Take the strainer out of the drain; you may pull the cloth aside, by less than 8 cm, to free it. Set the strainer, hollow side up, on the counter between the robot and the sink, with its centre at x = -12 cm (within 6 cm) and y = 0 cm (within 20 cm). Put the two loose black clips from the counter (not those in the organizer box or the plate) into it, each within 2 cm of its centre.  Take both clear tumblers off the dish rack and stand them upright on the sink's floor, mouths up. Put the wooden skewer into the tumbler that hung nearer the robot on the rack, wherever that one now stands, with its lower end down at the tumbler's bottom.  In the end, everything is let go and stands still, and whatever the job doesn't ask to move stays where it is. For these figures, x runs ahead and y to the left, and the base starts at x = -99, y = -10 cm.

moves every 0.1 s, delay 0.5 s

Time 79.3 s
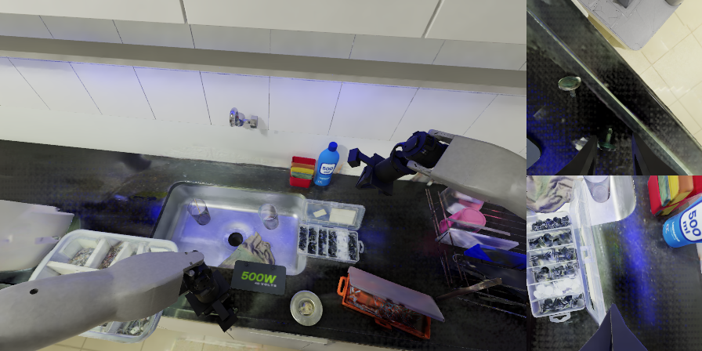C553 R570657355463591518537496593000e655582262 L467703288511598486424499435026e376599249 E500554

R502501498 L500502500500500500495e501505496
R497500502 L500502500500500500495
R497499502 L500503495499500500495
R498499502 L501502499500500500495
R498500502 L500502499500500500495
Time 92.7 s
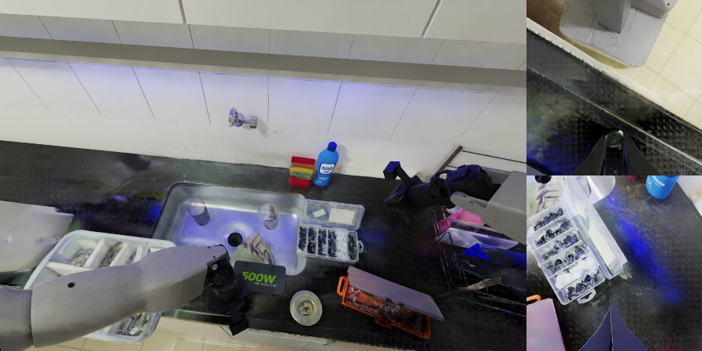C553 R582655342462587531565501576000e666578241 L480703285512595472409500459013e385608254 E500554

L552487510
L559490505
L560492501
L558494500
L556495499e542525512
L554496498e543524509
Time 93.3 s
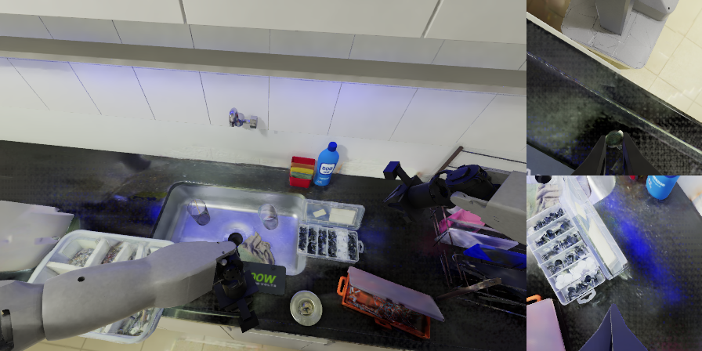C553 R582655342462587531565501576000e666578241 L487699286511595472409498458013e389611257 E500554

L548499498
L541502493
L526503496
L515502500
L504502502
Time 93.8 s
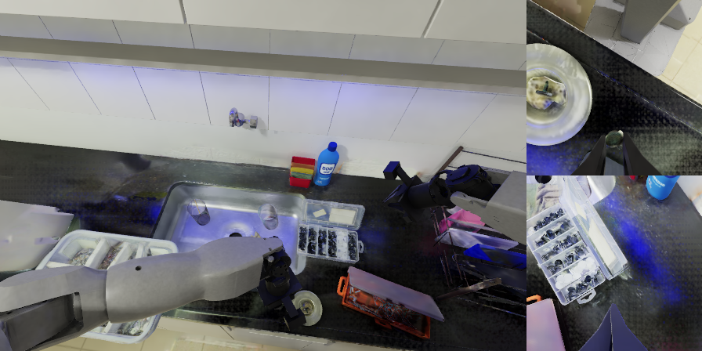C553 R582655342462587531565501576000e666578241 L514695287512595472409500459013e407620266 E500554

L499502502
hold
hold
hold
L499502501
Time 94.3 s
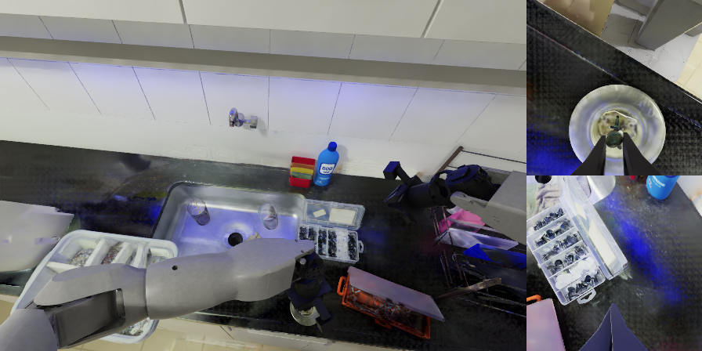C553 R582655342462587531565501576000e666578241 L530695285514595472409501460013e420626269 E500554

L499503502
L498506502
L497510503
L498510502
L499508501
L500502500500500500514
L501498501500500500509
L499486501
L497475502
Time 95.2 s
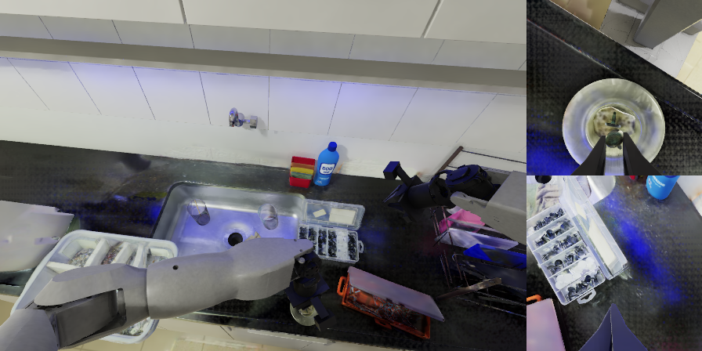C553 R582655342462587531565501576000e666578241 L529697286512595472409500459013e420626269 E500554

L489469503499494498528
L483467510499487497528
L473475508498479497516
L468483505497474497500
L467488501495471497500
